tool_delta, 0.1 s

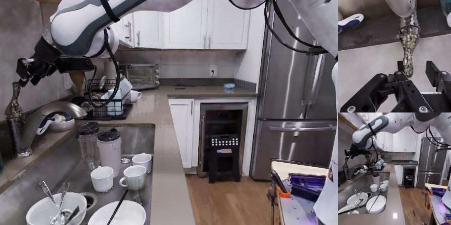R -436 69 645, -70 69 17, -24 0 -97, 38. Camera 323, 0 25 97, 100 -1 0

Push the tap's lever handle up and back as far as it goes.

R522500445501503502541
